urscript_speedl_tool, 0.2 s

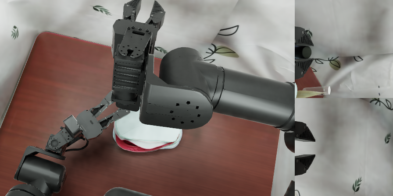R -2 573 368, 16 52 84, -98 -3 20, 29. L -56 848 239, 77 8 63, 62 14 -77, 25. Camera 1018, 0 96 27, 100 0 0

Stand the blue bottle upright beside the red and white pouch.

speedl(in_tool([0.000, 0.000, 0.000, 0.00, 0.00, 0.00]), a=5) # right
rq_move(184) # right
speedl(in_tool([0.002, -0.089, -0.167, 0.52, -0.13, 0.19]), a=5) # left
rq_move(225) # left
